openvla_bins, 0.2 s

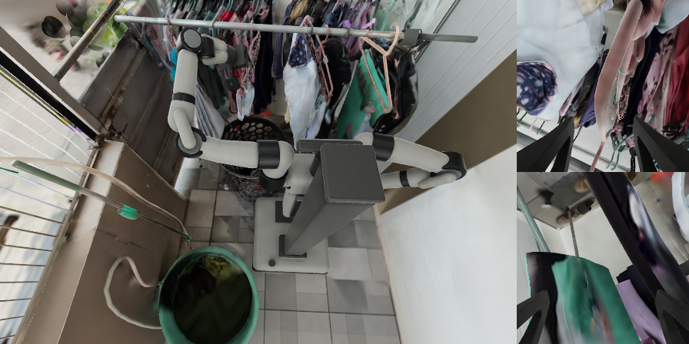R 408 -71 1125, 6 -41 91, -87 -47 -15, 89. L -53 -409 814, 45 -17 88, -89 -1 46, 48. Camera 1606, -2 -45 -89

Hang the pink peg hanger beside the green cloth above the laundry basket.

128 128 128 128 128 128 252 117 139 104 132 125 124 140
